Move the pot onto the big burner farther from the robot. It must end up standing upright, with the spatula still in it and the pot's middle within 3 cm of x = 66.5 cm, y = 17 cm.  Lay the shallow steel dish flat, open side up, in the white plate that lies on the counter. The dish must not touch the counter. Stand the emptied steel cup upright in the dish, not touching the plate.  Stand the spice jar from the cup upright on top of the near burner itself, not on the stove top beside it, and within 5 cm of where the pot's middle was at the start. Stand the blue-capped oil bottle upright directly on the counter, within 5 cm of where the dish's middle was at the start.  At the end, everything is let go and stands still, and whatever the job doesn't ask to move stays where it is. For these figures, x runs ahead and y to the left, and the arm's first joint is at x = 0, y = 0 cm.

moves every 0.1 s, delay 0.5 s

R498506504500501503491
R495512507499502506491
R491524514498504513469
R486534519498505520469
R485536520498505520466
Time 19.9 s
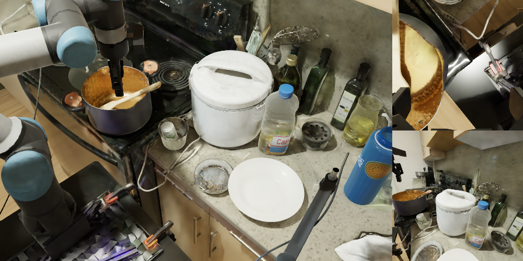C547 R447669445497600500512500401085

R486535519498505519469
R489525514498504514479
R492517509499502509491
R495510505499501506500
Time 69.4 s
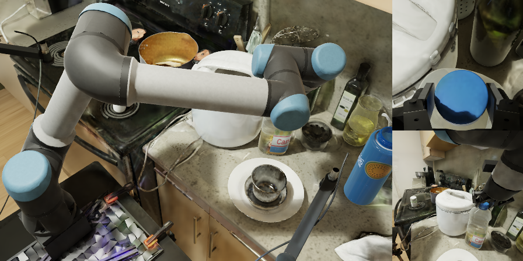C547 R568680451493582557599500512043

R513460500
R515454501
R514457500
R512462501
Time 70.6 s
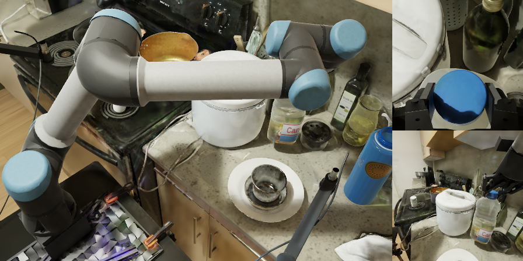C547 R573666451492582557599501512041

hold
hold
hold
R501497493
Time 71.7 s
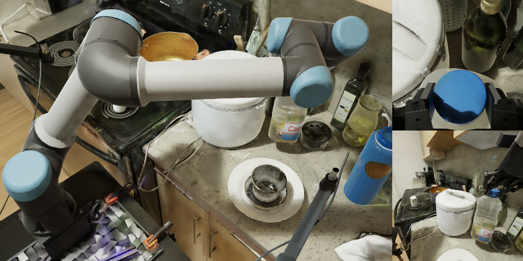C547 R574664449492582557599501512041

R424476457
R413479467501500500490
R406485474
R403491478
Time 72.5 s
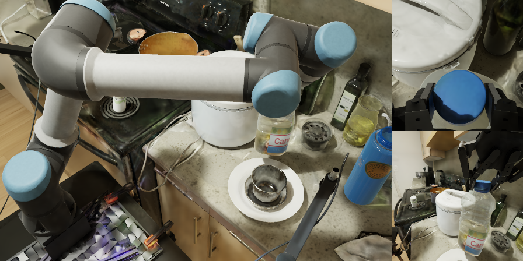C547 R552653428492582557599501512041

R433540482
R448546485
R466549489
R478551492
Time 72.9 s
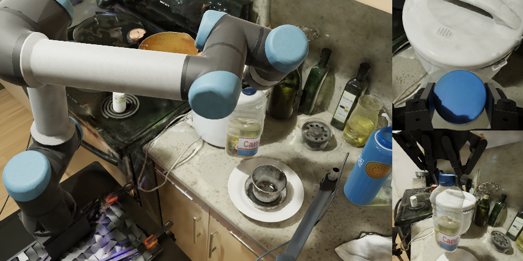C547 R529653423492581558599501512041

R488549495
R493548496
R496540497
R498534498
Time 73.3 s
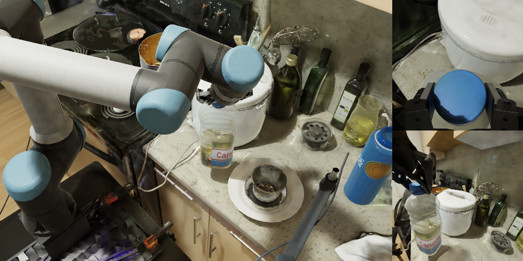C547 R513662420492581558599501513041

R499525498
R499518498
R499512498
R499508498
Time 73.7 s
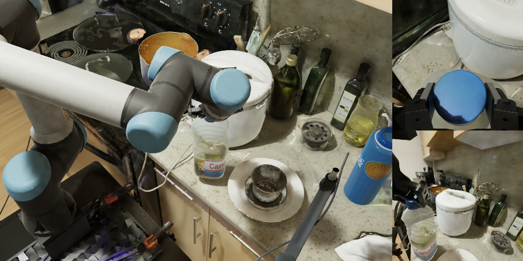C547 R511673419492581558599501513041

R499506498500500501528
R500504498500500501528
R500504499500500501528
R500502499500500501528
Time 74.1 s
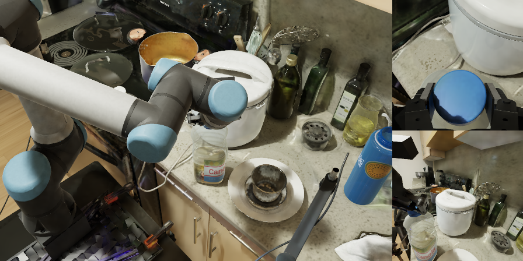C547 R510678419492581558599501513041

R500501500500500500526
R499501500500500500512
hold
hold
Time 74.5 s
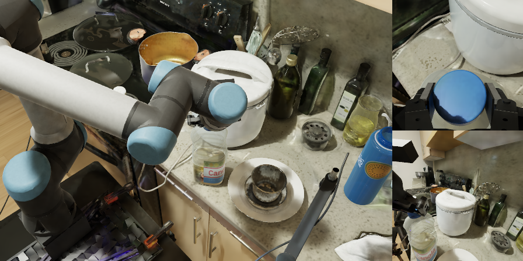C547 R510679419492581558599501513044

hold
hold
R501492495
R502485490
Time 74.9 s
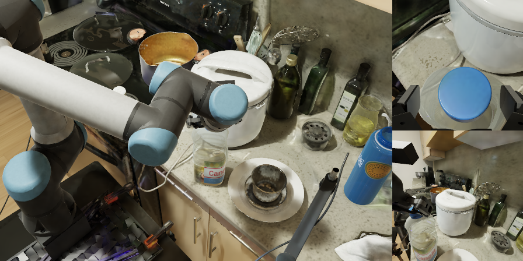C547 R510680418491581558599502513070

R503471481500500500509
R505458474500500500509
R505445473500500500510
R504436475500500500510
R503440481
R502446487
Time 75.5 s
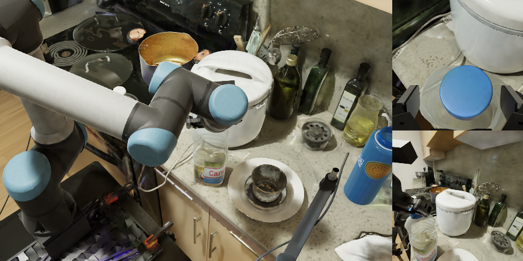C547 R510678417491581558599502513070

R501462492
R501475495
R500485497
R500492499
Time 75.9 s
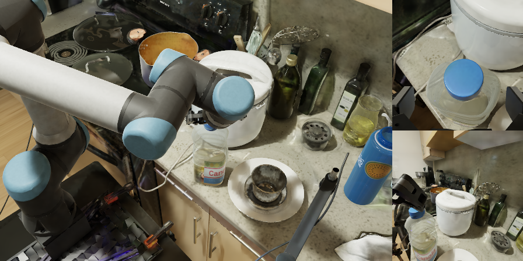C547 R511666411491581558599502513079

R500495499
R500496500
R500497500
hold
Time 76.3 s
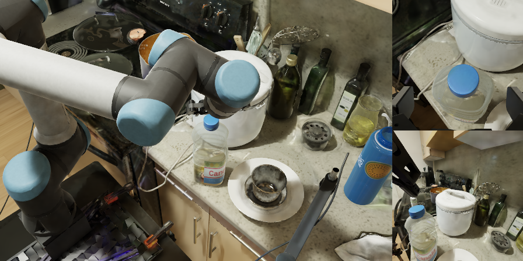C547 R512657409491581558599502513080

hold
hold
hold
hold
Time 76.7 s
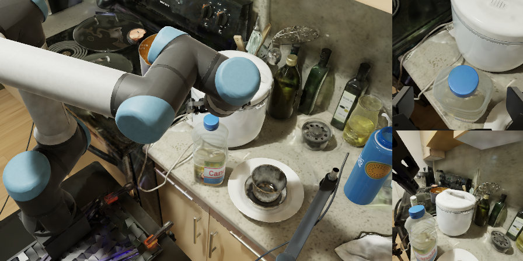C547 R512656409491581558599502513080

hold
hold
hold
hold
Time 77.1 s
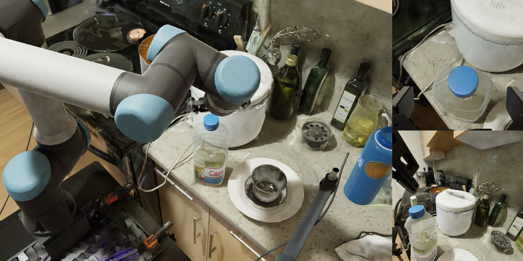C547 R512656409491581558599502513080

hold
hold
hold
hold
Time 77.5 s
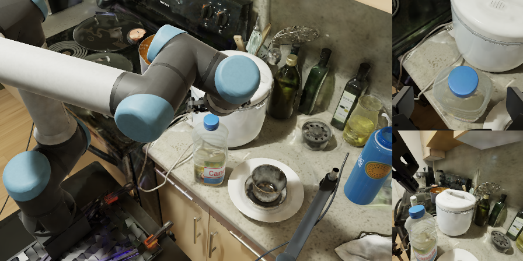C547 R512656409491581558599502513080

hold
hold
hold
hold
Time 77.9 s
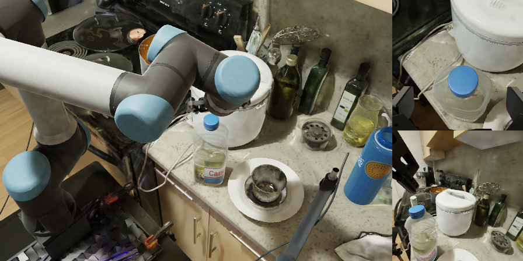C547 R512656409491581558599502513080

done
